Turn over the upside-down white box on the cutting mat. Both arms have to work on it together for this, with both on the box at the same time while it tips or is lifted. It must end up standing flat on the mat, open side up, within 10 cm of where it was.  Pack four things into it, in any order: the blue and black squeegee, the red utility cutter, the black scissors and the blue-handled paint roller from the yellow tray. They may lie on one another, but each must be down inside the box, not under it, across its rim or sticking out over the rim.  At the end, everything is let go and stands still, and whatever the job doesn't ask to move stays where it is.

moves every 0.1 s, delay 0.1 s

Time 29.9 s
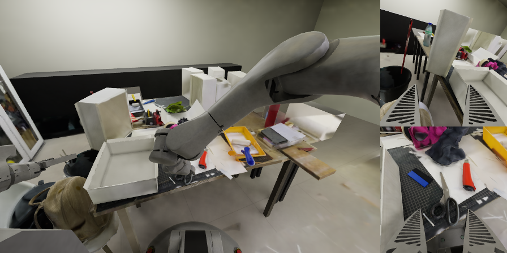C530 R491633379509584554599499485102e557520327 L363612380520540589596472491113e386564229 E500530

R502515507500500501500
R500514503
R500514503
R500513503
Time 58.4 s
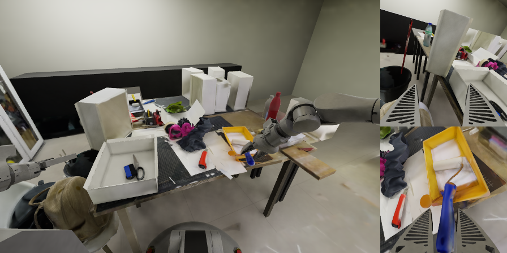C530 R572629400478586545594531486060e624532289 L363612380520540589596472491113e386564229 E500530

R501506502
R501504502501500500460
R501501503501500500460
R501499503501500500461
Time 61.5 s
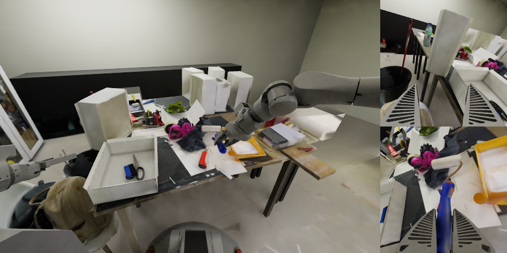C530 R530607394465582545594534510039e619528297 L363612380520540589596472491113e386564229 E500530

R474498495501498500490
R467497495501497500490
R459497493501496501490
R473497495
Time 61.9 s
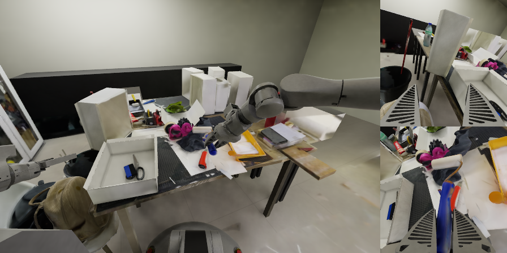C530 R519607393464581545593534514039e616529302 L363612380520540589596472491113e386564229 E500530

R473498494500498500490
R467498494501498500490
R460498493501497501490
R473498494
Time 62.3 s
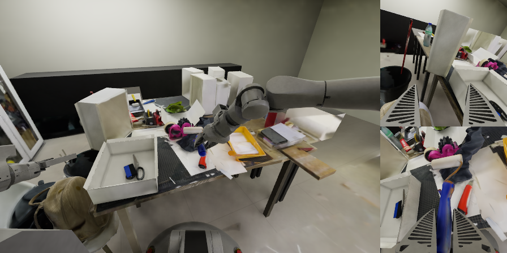C530 R507607390462581545592534517039e611529307 L363612380520540589596472491113e386564229 E500530

R474498495501497500490
R468497495501497500490
R462497494501497500490
R474498496
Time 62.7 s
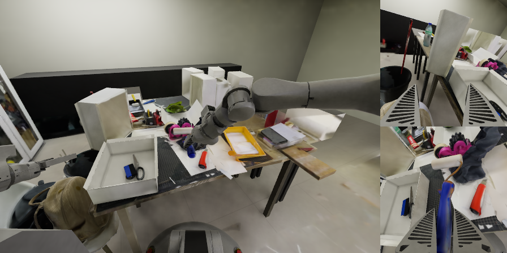C530 R495607388460580544592534520039e605530311 L363612380520540589596472491113e386564229 E500530

R474498495500498501490
R468498495501497501490
R462498494501497500490
R474498496
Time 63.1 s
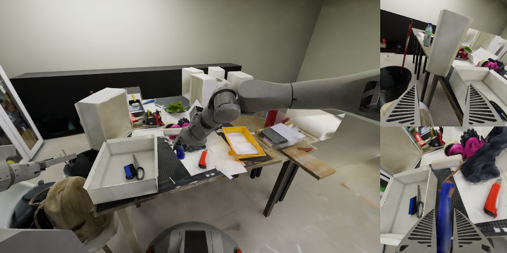C530 R484607387458580543591534524039e598531316 L363612380520540589596472491113e386564229 E500530

R473497495501498501490
R468498495501497501490e479494511
R462497494501497500490e473492513
R474496496
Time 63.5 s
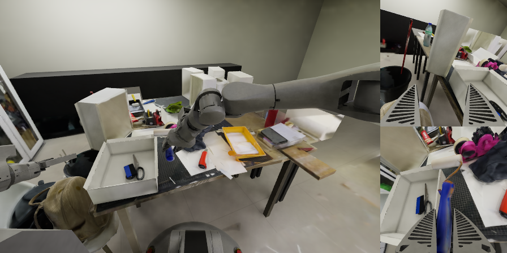C530 R474608385457579543590535526039e591531320 L363612380520540589596472491113e386564229 E500530

R474497495501498500490
R469499495501498500490
R462499493501497501490
R474498495e480493506
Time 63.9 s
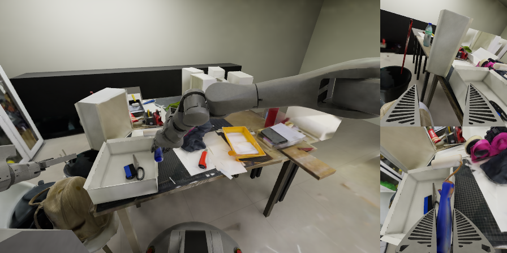C530 R460607383455579542589535530039e581530323 L363612380520540589596472491113e386564229 E500530

R474497495500498500490e479492506
R468496496501497500490
R461496492501496501490
R472498492501497500490
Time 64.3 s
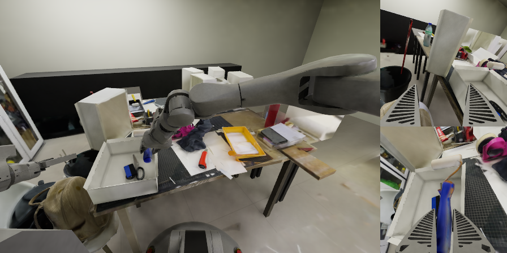C530 R449607382453578542588535533039e572530325 L363612380520540589596472491113e386564229 E500530

R472498492501497500490
R467498493501497500490
R461498492501497501490
R473498492e478495500
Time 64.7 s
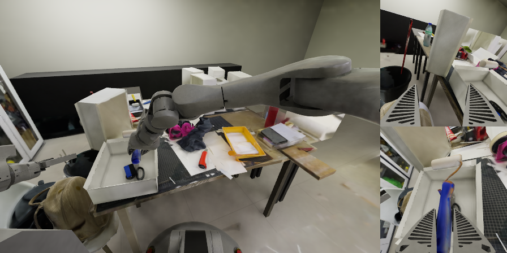C530 R437607380452577541587535536039e562530326 L363612380520540589596472491113e386564229 E500530

R476507492500497500490e480499499
R474516496
R473520493500497500490
R484528492
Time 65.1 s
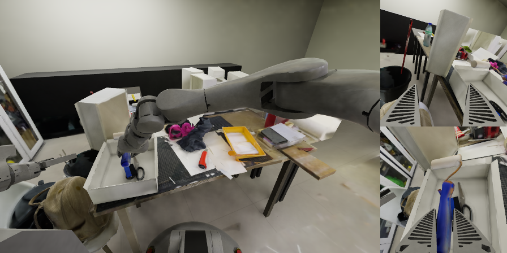C530 R427612379450577540585535538039e554533325 L363612380520540589596472491113e386564229 E500530

R494534495
R497535497
R497523498
R497520498
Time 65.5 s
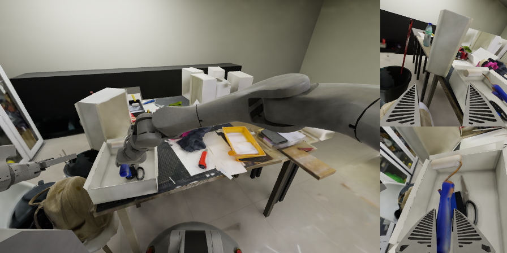C530 R426624378450577539585535539039e550539323 L363612380520540589596472491113e386564229 E500530

R498519499
R498518498
R498514499
R498511499e498512496
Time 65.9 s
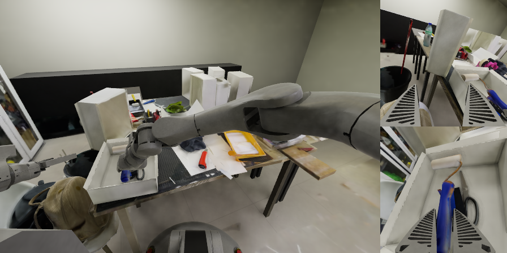C530 R426631378450577539585535539039e549543322 L363612380520540589596472491113e386564229 E500530

R498509499e499511496
R499508497
R499507498
R498506498
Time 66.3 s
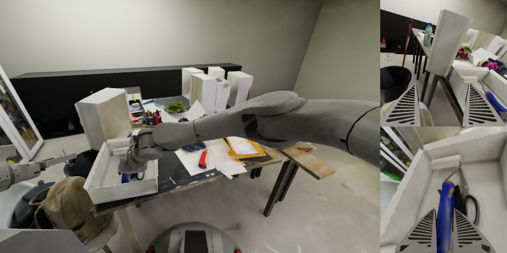C530 R426634378450577540585535539039e548546321 L363612380520540589596472491113e386564229 E500530

R499507498
R499506499
R499503499500500500518
R499501498500500500518
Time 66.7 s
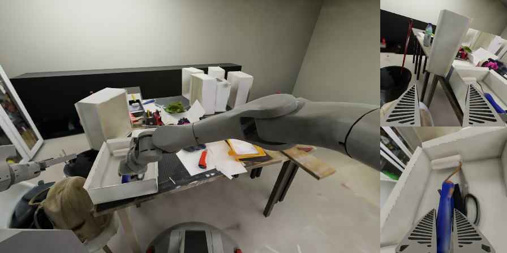C530 R425636378450577540585535539039e548547320 L363612380520540589596472491113e386564229 E500530

R499500498500500500517
R500501498500499500505
hold
hold
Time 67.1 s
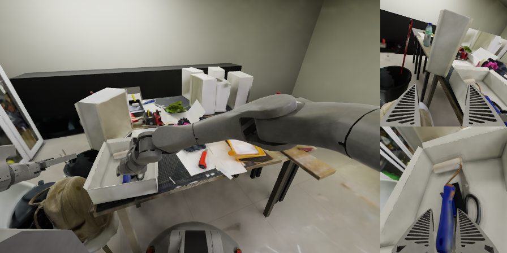C530 R425636378450577540585535539055e548547320 L363612380520540589596472491113e386564229 E500530

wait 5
R500487500
R501473501
R503455504
R505445504
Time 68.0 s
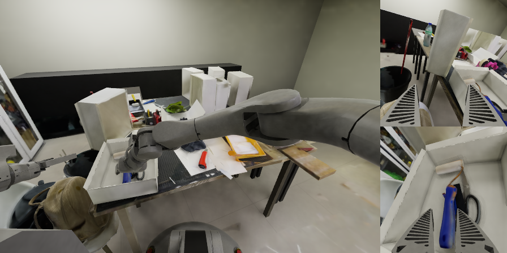C530 R426628377449577539585535540055e550543322 L363612380520540589596472491113e386564229 E500530

R517458509501504498500
R528474513501506496500e516487506
R529481514501506497500
R531489513500506497500
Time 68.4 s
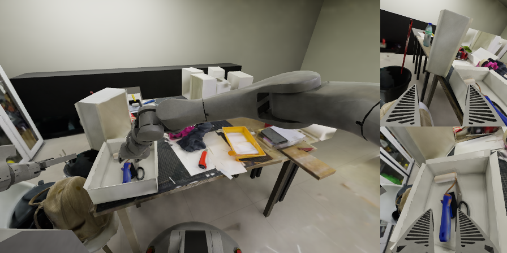C530 R435616380455579542588531536055e556536325 L363612380520540589596472491113e386564229 E500530

R534494514500507497500
R534495515501508497500
R522496510501506498500e509483503
R522498510500505498500e508480503
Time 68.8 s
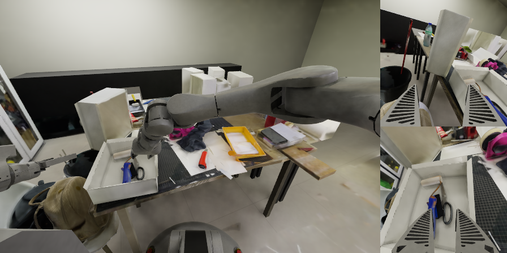C530 R448616383463581545592527528055e562533326 L363612380520540589596472491113e386564229 E500530

R527492514501506497500
R534495515501507496500
R523498510501505498500
R523498510500505498500e507482501
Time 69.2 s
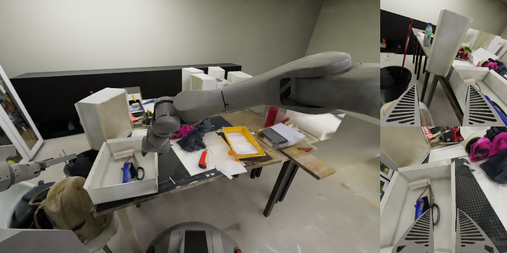C530 R457615387469582548595523522055e566527326 L363612380520540589596472491113e386564229 E500530

R531498512500507496500e508477501
R533491517502507497500
R521495510501505498500
R524498510500505497500e504483500
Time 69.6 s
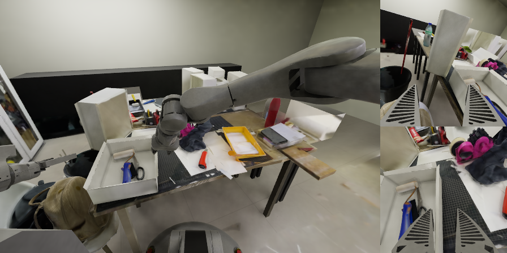C530 R469615391476583551597519515055e570522326 L363612380520540589596472491113e386564229 E500530

R531498512501506496500e506480500
R532493515502507497500
R520496509501505498500
R523498509500505498500
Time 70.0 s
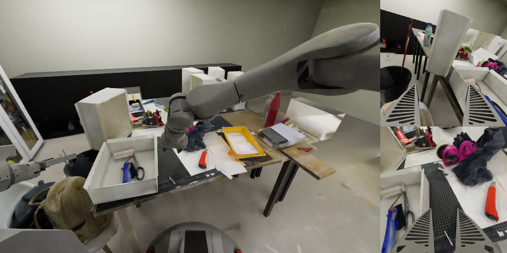C530 R480615394484584552599514508055e573517326 L363612380520540589596472491113e386564229 E500530

R531498511500507497500e505485499
R538498514501508496500e505483498
R519493511502504498500
R519499509501504498500
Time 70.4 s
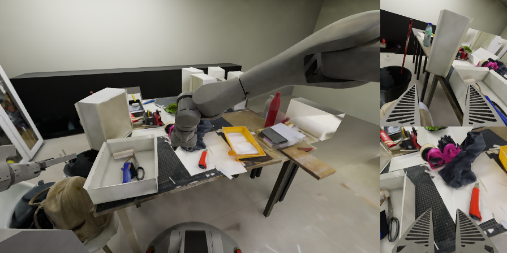C530 R491615398492584554600509501055e575514325 L363612380520540589596472491113e386564229 E500530

R529505510500506497500
R536507513500507496500
R523503510501505498500
R519510508501504498500e499497500
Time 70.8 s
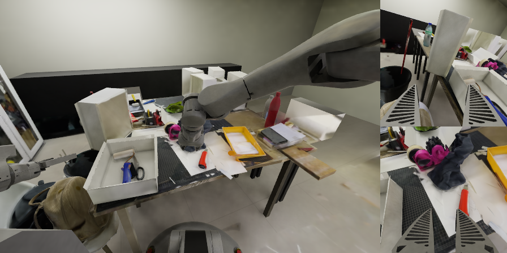C530 R501617401498584554600506495055e577513325 L363612380520540589596472491113e386564229 E500530

R524518509500505498500e498501500
R521517510501504498500
R514512508501503499500
R511512505500502499500
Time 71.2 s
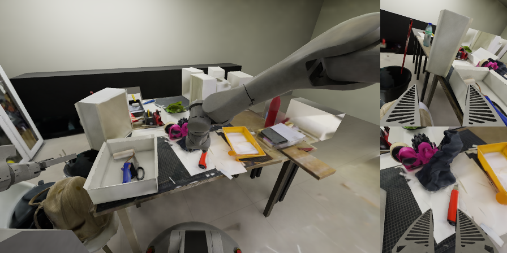C530 R510625403504584554599502490055e577514325 L363612380520540589596472491113e386564229 E500530

R511512506500503499500
R510512505
R508510504
R507507504501502500500
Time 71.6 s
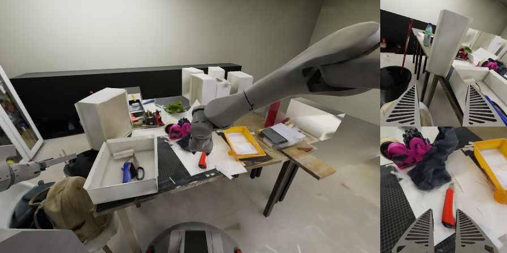C530 R514629404506584554599501488055e578517325 L363612380520540589596472491113e386564229 E500530

R507505505e497500501
R506505504e496499501
R503502504
R503502504501501499500
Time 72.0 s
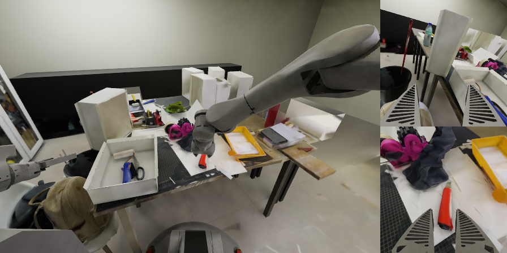C530 R517632405506584554599501487055e578517325 L363612380520540589596472491113e386564229 E500530

R504503504
R504503503
R503500503
R501499502
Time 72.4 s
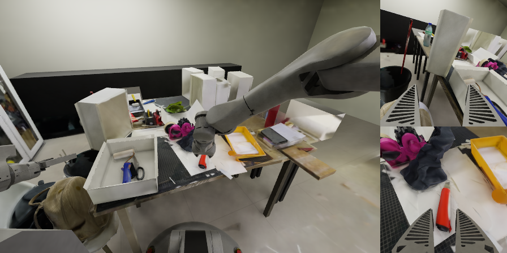C530 R518633406508584554599500487055e577518325 L363612380520540589596472491113e386564229 E500530

R500499502
R500499502
R500499502
R500499502
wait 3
R501508506500502500500
R501514511500503500500
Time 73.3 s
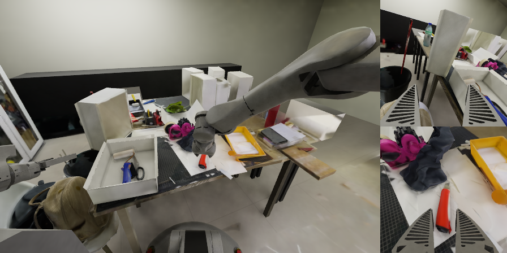C530 R519634408509583555599500485055e576519325 L363612380520540589596472491113e386564229 E500530

R499516509
R498510502
R498510500499501500500
R498511500
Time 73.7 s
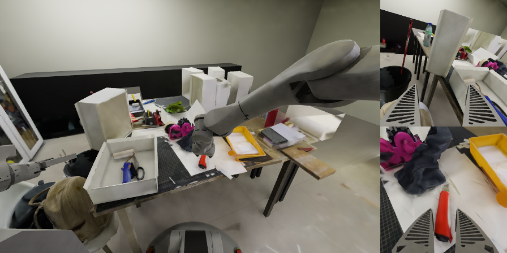C530 R519638411510583555598500482055e574523326 L363612380520540589596472491113e386564229 E500530

R498511499
R499509499
R499508500
R499509500
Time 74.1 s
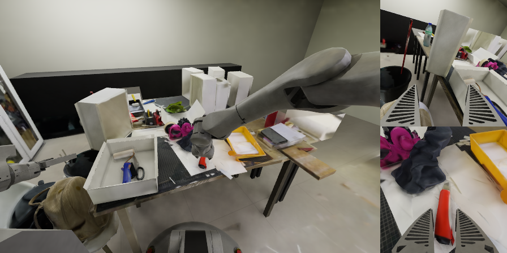C530 R519641411510583554598500482055e573526326 L363612380520540589596472491113e386564229 E500530

R500509500
R500508499
R500505499499500500460
R499502499499500500460
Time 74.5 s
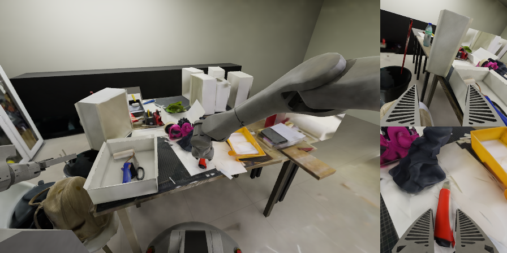C530 R519644412510583554598500481037e572528326 L363612380520540589596472491113e386564229 E500530

R499501498499500500465
R498501497499499501465e503503499
R499501498499499501465e503504499
R500502497
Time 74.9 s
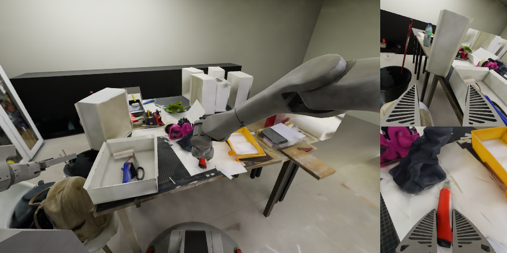C530 R519644412510584554598500482036e572528326 L363612380520540589596472491113e386564229 E500530

R500501498
hold
hold
hold
hold
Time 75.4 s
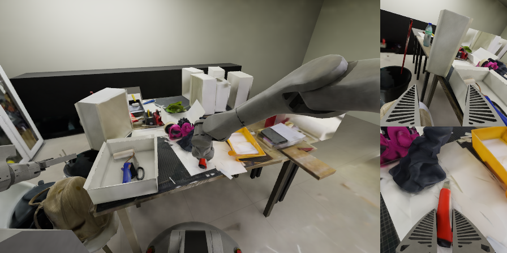C530 R519644412510584554598500482036e573528325 L363612380520540589596472491113e386564229 E500530

hold
R500487499
R499473499
R490454502501499500490
R481445501502497500490
